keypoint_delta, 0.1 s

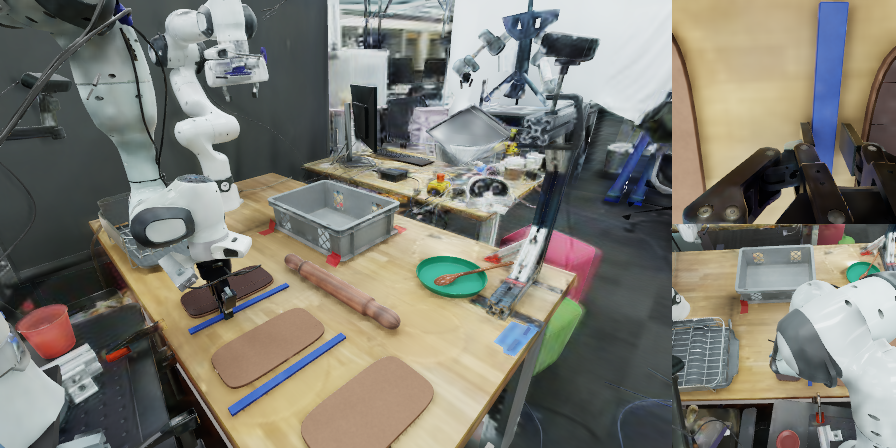R -297 533 645, 0 100 0, -65 0 76, 27. Camera 546, -2 43 90, 100 5 0

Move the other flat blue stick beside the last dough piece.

R502466496502500496497500503
